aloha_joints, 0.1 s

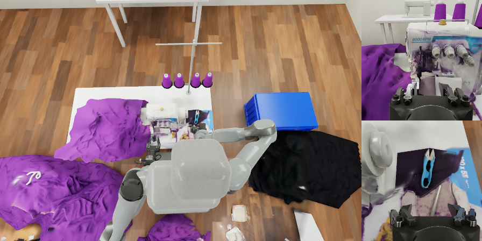R joints 8 43 -86 120 121 12 64, 380 -137 52, 43 1 -90, -5 -100 -3, 77. L joints 115 -67 -19 -131 -10 9 -21, 298 183 148, 90 -5 -43, -5 -100 0, 49. Camera 11 18 1403, 31 -2 -95, -3 -100 1
[2.010, -1.165, -0.326, -2.286, -0.175, 0.150, -0.373, 0.55, 0.141, 0.746, -1.507, 2.089, 2.109, 0.204, 1.124, 0.87]

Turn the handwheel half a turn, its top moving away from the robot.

[2.010, -1.165, -0.326, -2.286, -0.175, 0.150, -0.373, 0.56, 0.170, 0.714, -1.600, 2.138, 1.936, 0.170, 1.088, 1.00]
